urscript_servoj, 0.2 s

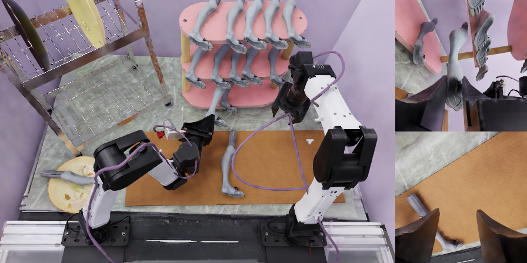R joints 1 100 89 -64 5 31, 355 -292 149, 26 -8 -96, -50 -86 -7, 52. L joints -57 118 44 79 -48 -75, 346 -43 144, 99 -16 5, -8 -18 98, 21. Camera -184 19 944, 52 -2 -86, 0 -100 3
servoj([0.0185, 1.7484, 1.5466, -1.1083, 0.0830, 0.5440]) # right
rq_move(102) # right
servoj([-1.0028, 2.0567, 0.7621, 1.3729, -0.8407, -1.3169]) # left
rq_move(193) # left

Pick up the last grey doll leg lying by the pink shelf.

servoj([-0.0786, 1.8167, 1.5736, -1.0100, 0.1435, 0.3698]) # right
servoj([-0.9743, 2.1190, 0.8082, 1.2736, -0.8251, -1.2874]) # left
rq_move(255) # left
